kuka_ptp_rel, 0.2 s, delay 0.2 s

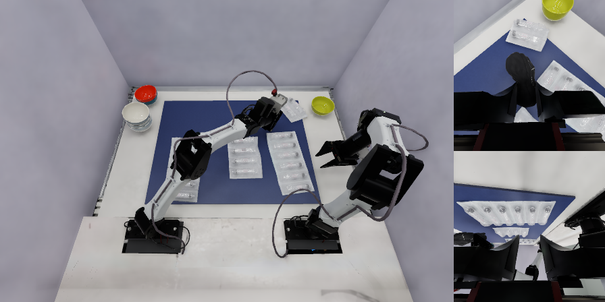R joints -29 97 76 -79 -13 52, 241 -358 131, -5 29 -96, -99 -14 1, 50. L joints -48 144 123 -10 -4 -2, 464 -186 93, 62 -59 -51, -68 -73 1, 35. Camera -113 14 851, 48 0 -88, 0 -100 0

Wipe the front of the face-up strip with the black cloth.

R: PTP_REL {A1 -0.06, A2 -0.08, A3 -0.10, A4 0.08, A5 -0.13, A6 -0.08}
R: GRIP(50.0)
L: PTP_REL {A1 -0.02, A2 0.00, A3 0.40, A4 -0.27, A5 0.09, A6 0.23}
L: GRIP(24.3)
